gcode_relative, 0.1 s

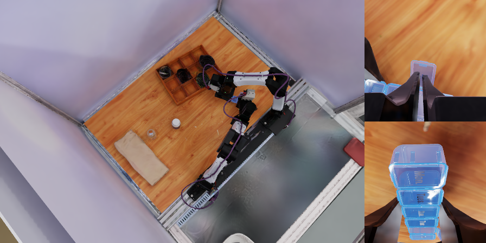R 262 -175 18, -2 -1 -100, 47 -89 0, 39. L 212 -226 54, 62 -73 -30, -76 -64 -1, 0. Camera 90 399 1467, 17 -17 -97, -68 -73 1

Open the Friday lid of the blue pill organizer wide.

T1 G91 G1 X0.0 Y0.0 Z0.0 A0.0 B0.0 C0.0 S28.1
T2 G91 G1 X0.3 Y-0.2 Z1.0
